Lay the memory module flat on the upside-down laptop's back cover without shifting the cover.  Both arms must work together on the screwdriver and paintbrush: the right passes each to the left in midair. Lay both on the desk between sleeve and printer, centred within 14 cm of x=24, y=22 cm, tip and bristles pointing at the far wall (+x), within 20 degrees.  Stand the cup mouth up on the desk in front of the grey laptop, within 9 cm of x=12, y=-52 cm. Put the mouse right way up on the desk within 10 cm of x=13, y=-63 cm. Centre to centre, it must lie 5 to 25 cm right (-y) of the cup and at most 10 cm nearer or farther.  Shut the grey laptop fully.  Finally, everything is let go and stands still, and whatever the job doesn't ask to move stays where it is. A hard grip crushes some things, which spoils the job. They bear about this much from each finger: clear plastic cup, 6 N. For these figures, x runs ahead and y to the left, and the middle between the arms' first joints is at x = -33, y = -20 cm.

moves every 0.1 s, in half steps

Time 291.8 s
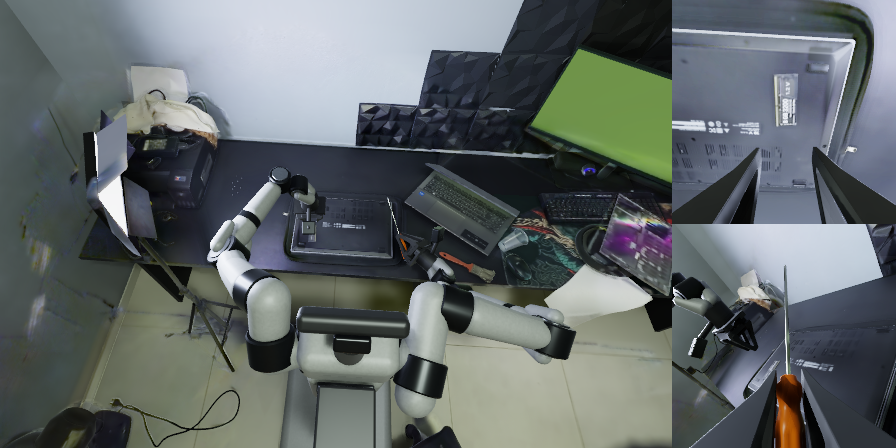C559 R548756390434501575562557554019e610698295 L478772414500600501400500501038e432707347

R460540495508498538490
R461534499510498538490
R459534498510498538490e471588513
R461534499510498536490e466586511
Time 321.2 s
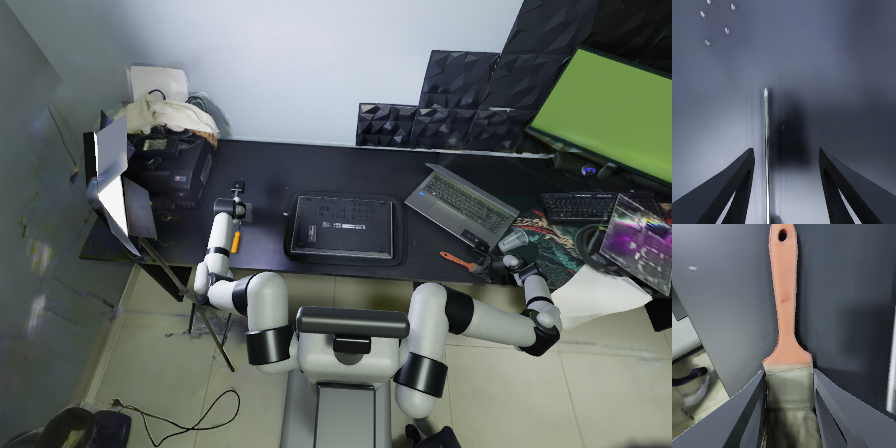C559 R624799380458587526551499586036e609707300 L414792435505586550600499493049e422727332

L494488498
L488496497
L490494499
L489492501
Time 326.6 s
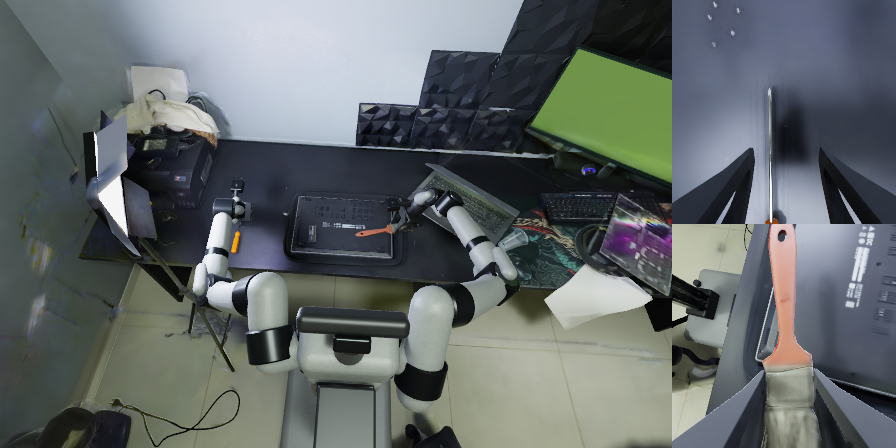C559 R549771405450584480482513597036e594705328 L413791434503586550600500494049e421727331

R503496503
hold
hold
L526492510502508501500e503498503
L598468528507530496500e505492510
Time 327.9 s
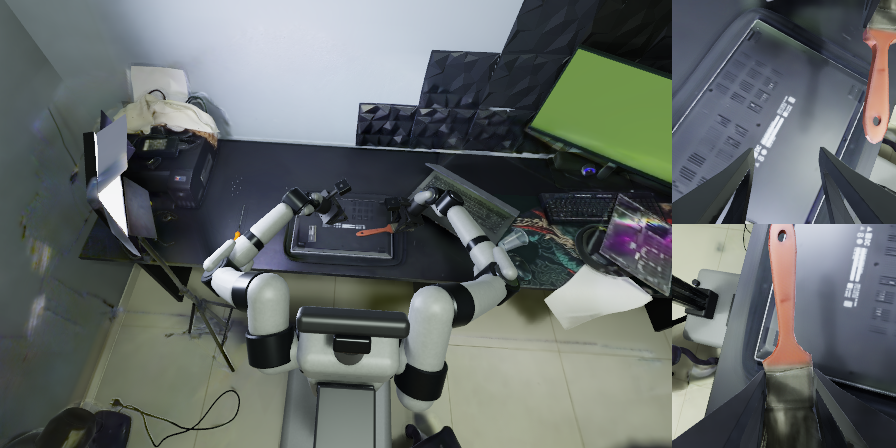C559 R549771405450584480482512598036e594704328 L506765416562576519540489409049e426719339

L600466393500552500500e507478512
L597472389497548497500e505482510
L546480455499520496500e507494506
L504494499
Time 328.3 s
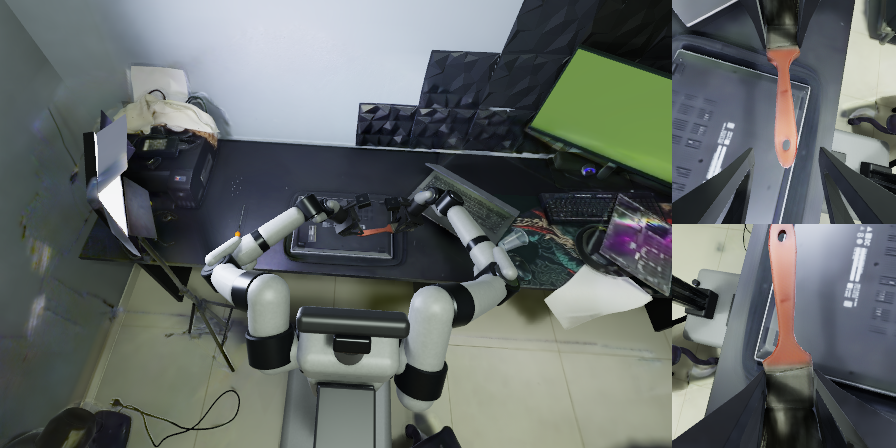C559 R549771405450584480482512598036e594704328 L520761400565576502518488402049e427716341

L498496506
hold
hold
L504506501
L508514500501498496500
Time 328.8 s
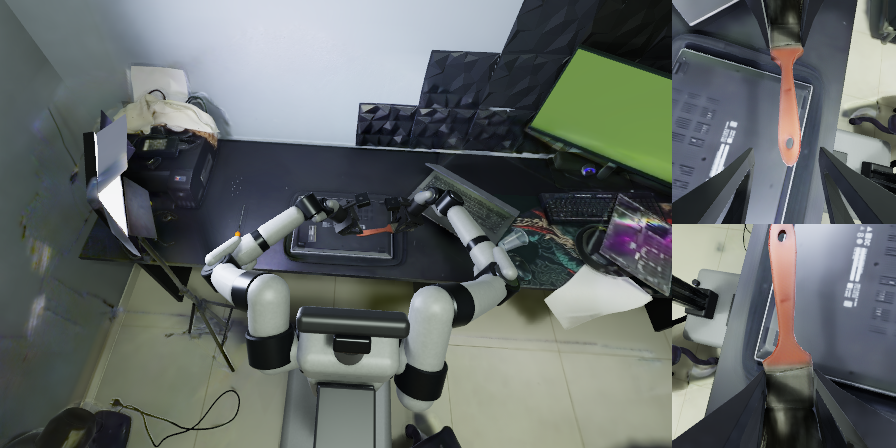C559 R549771405450584480482512598036e594704328 L520762401565576503518488402049e427717340

L511518497
L514520496502498494500
L513512499
L513512499
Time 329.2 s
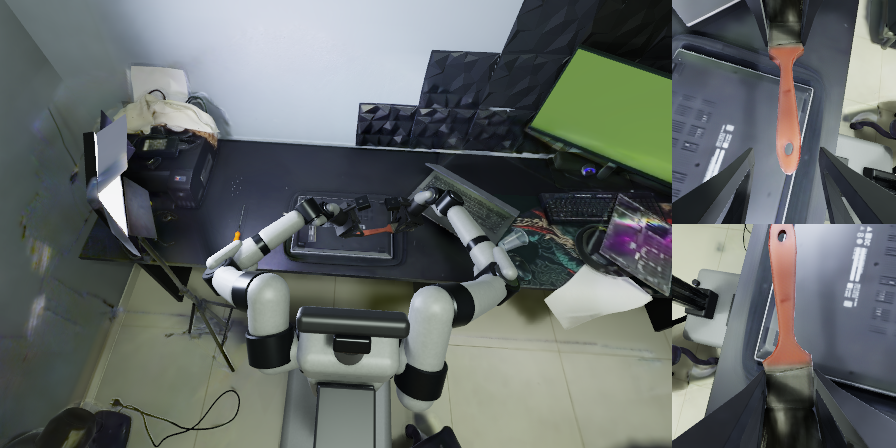C559 R549771405450584480482512598036e594704328 L521765401567574504519488403049e427719339

L512510501
L514508502
L514510502
L513510499502500499500
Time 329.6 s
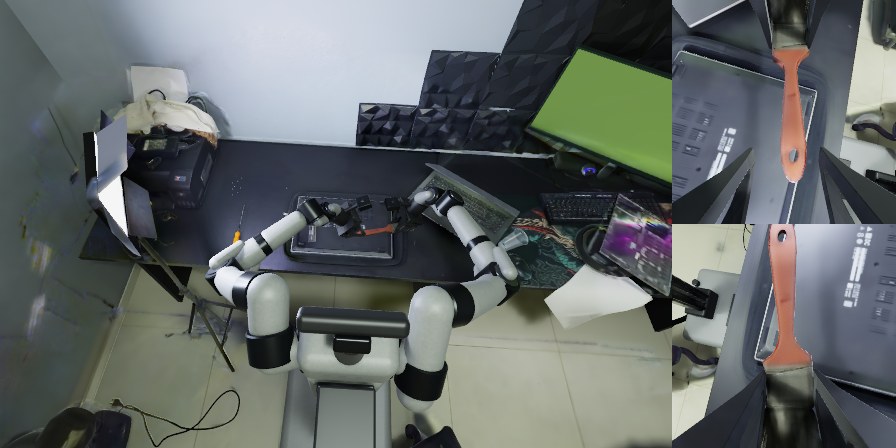C559 R549771405450584480482512598036e594704328 L522766402567574504519489403049e428720340

L513510499
L513510498
L513508498
L513508499501498498500
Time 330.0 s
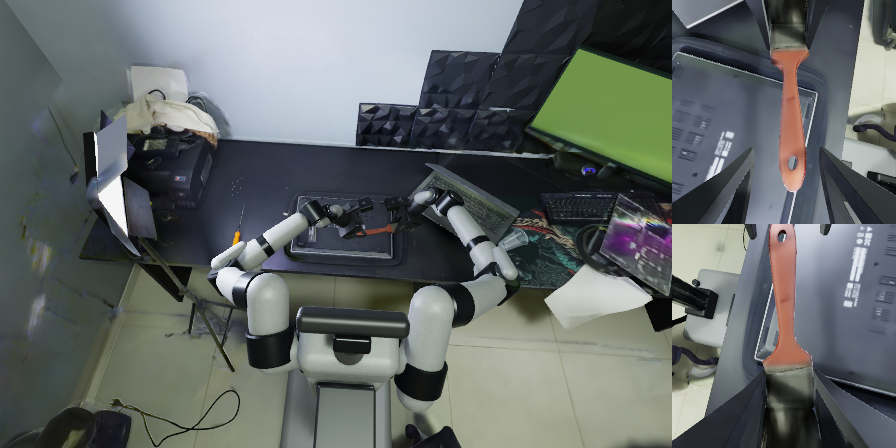C559 R549771405450584480482512598036e594704328 L523767401567574505519489402049e429721340

L510508501
L511510499
L511510499
L513510499
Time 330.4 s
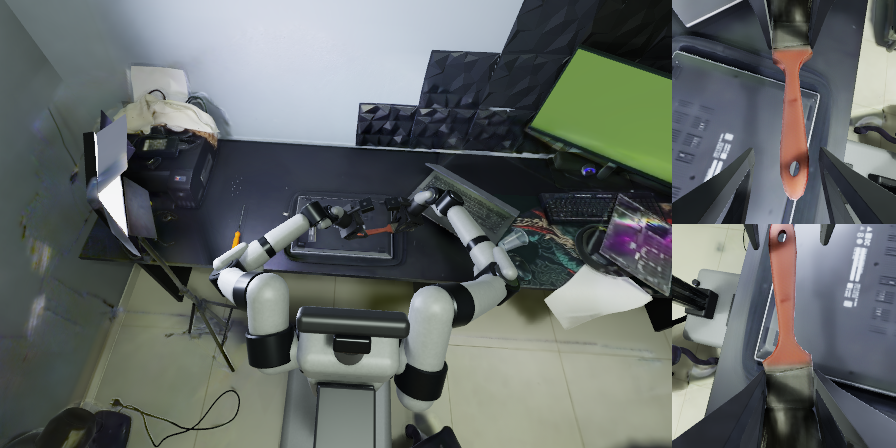C559 R549771405450584480482512598036e594704328 L524769402568574505520489403049e430722340

L513510499503500497500
L511506499
L507504498
L506500500
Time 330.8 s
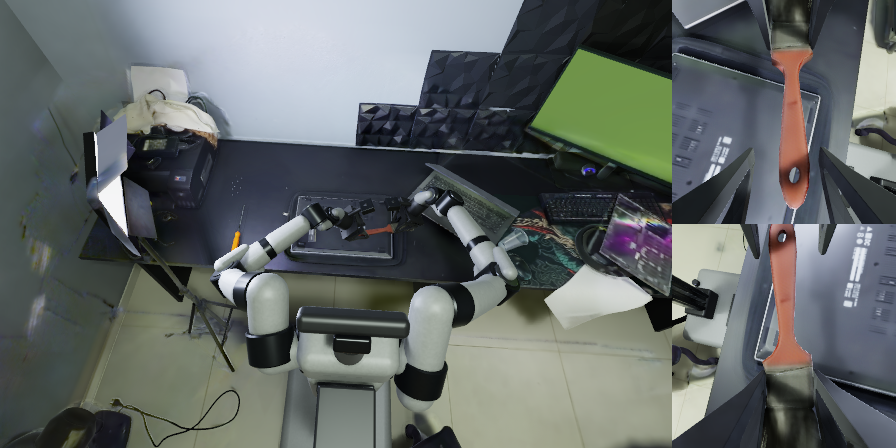C559 R549771405450584480482512598036e594704328 L525770402568573506520489403049e431723339

L506500500
L506500500
L506500500
L504500499
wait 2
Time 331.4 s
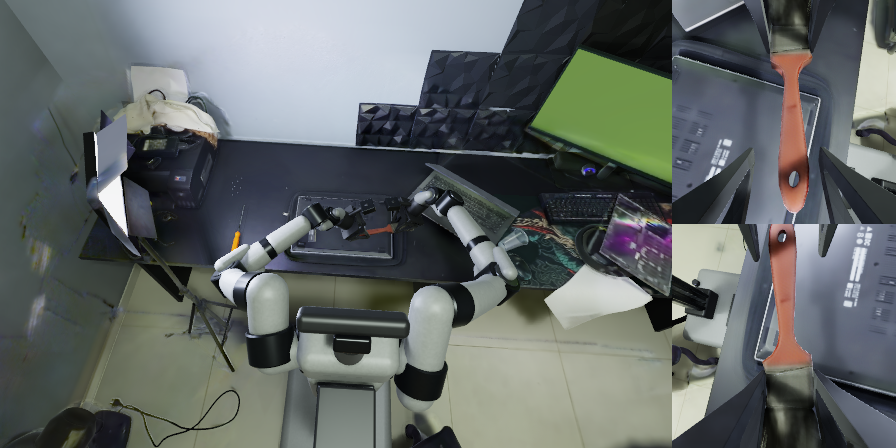C559 R549771405450584480482512598036e594704328 L526770402569572506520490403049e431724339

L501500498500500500460
L501500498500500500460
L501500498500500500466
R501500496 L498500501499500502479
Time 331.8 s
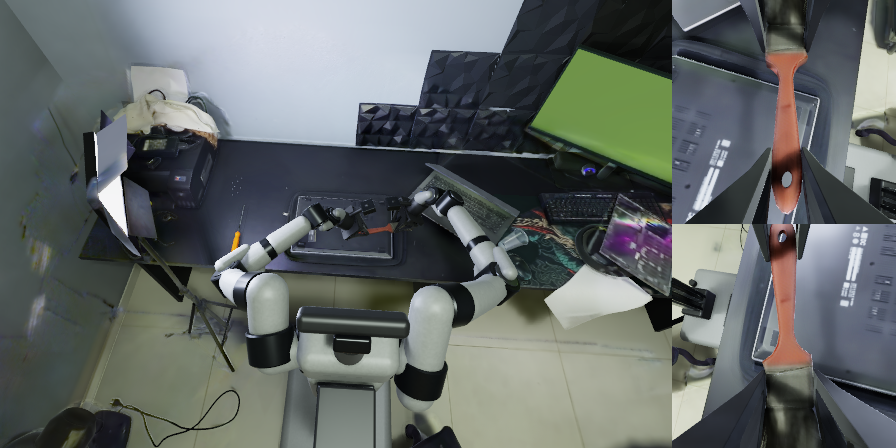C559 R549771406450584481483511598036e594704328 L526770401569572506520490402022e431724339

R499500496 L499500502500500500479
R501500496 L500500500500500500479
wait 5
R499502498500500500522
R499502498500500500522
R498500499500500500519
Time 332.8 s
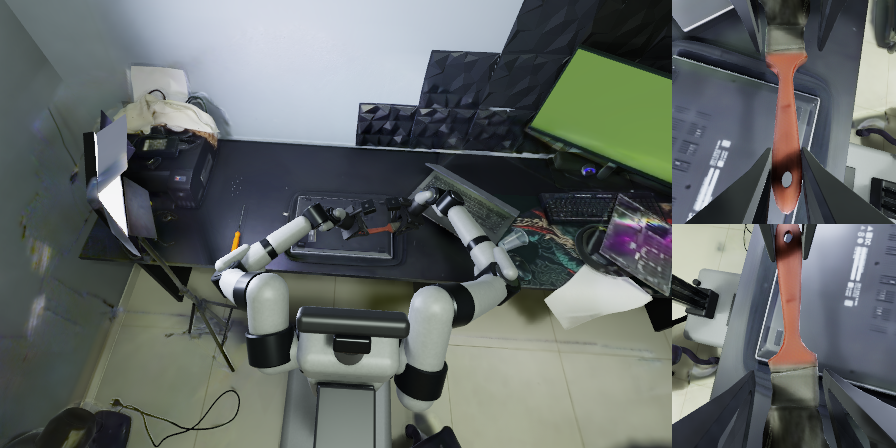C559 R550771405450584480482513598055e594704328 L526770401569573506520490402022e431724339

R498500506
R498500506
R499502504
hold
R509488505
R518476509
R545452517502512501500
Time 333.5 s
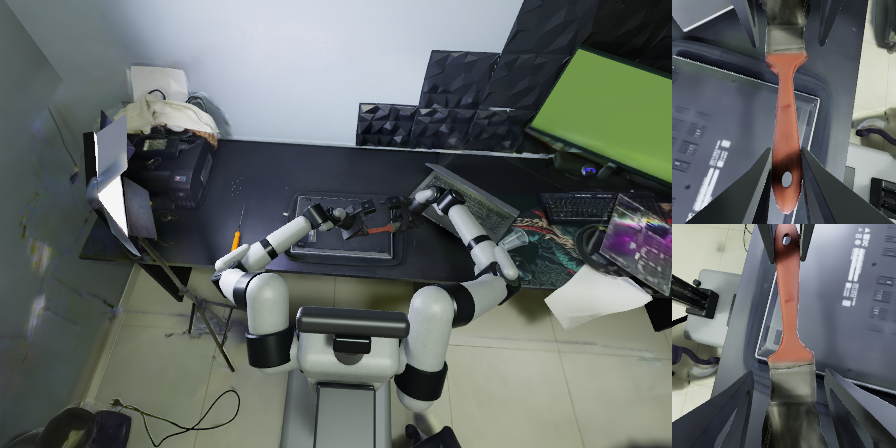C559 R551768406449584481483512598056e594703328 L526770401569572506520490402022e431724339

R574432526504520501500
R584438526504526501500
R575454522504526501500e517456484
R568466518501528502500e512460487
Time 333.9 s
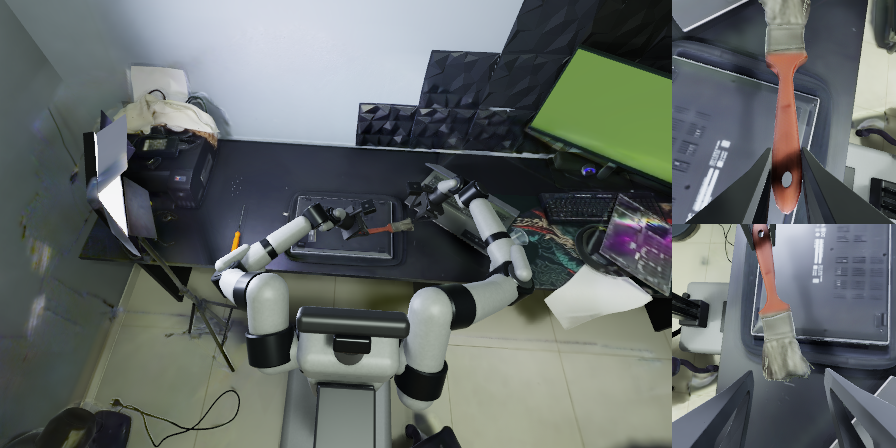C559 R565757410445583491499510600056e598696325 L526770401569572506520490402022e431724339

R572470519504530501500
R572468523506532502500
R561474520504526501500
R563476518504528501500
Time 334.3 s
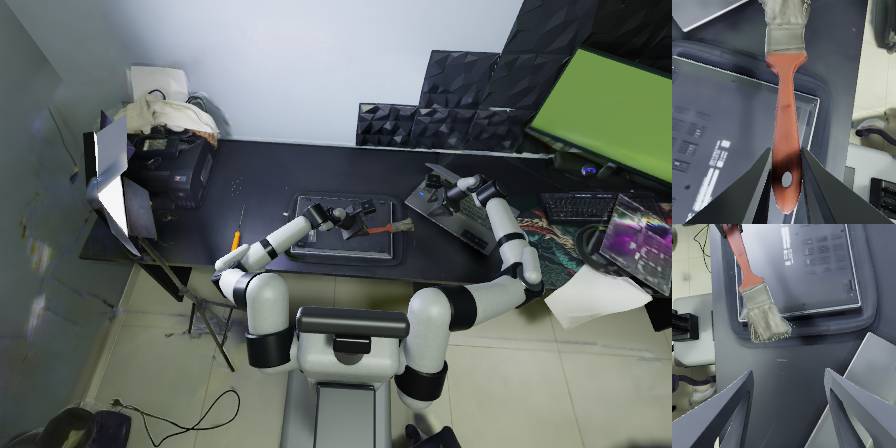C559 R577752414443582503517508598056e600692322 L526770401569572506520490402022e431724339

R565474521505534504500
R558480517504528501500
R563484514504528501500
R565482519505534504500
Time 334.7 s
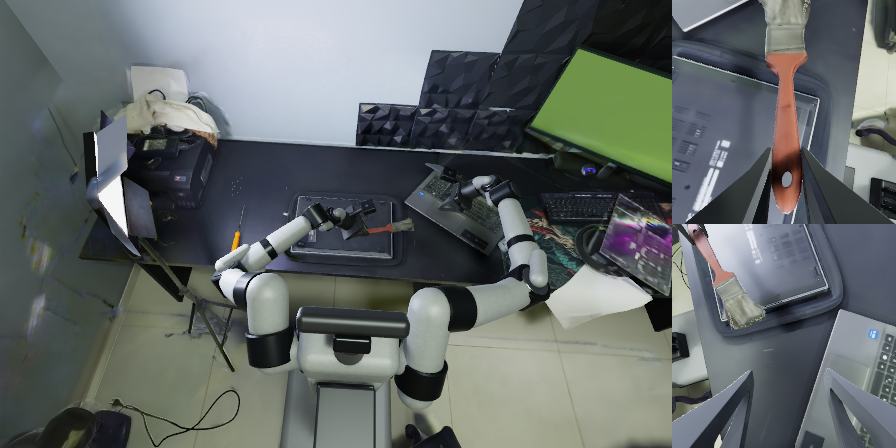C559 R587748418444581517536505593056e602690320 L526770401569572506520490402022e431724339

R550486514504526501500
R557492510502528501500
R560488517505534506500
R571486521505540504500
